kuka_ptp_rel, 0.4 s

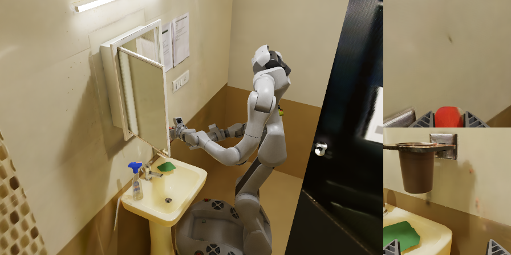R joints -95 -16 -7 -55 15 47 16, 397 -240 96, 93 25 -25, 26 -96 0, 85. L joints 60 22 44 -98 -17 23 -15, 518 -174 251, 50 -76 -41, -84 -54 0, 28. Camera 142 1563 1474, 11 -82 -56, -99 -14 0

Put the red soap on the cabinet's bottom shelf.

R: GRIP(86.0)
L: PTP_REL {A1 6.32, A2 5.34, A3 -5.16, A4 -13.21, A5 -2.33, A6 3.77, A7 3.93}
L: GRIP(0.0)
